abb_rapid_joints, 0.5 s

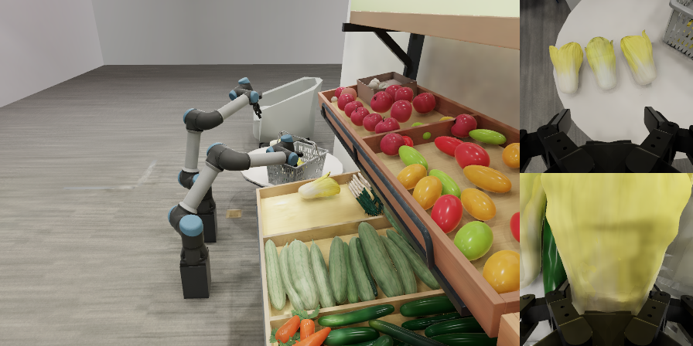R joints -146 -50 60 -112 -97 -13, 614 288 61, 24 2 -97, 71 -69 16, 71. L joints -133 -77 62 -97 -105 49, 400 775 348, 43 8 -90, -6 -99 -12, 85. Camera 304 -1731 1091, 3 90 -44, 100 -4 0
T_ROB_R: MoveAbsJ [-145.8,-49.8,59.8,-112.2,-97.1,-13.3], vmax, fine, tool0;
T_ROB_R: g_MoveTo 71.4;
T_ROB_L: MoveAbsJ [-133.3,-76.5,62.4,-96.8,-104.8,49.0], vmax, fine, tool0;
T_ROB_L: g_MoveTo 84.7;

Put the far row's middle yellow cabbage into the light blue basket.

T_ROB_R: MoveAbsJ [-145.8,-49.7,60.1,-112.1,-97.1,-13.3], vmax, fine, tool0;
T_ROB_R: g_MoveTo 37.9;
T_ROB_L: g_MoveTo 85.0;
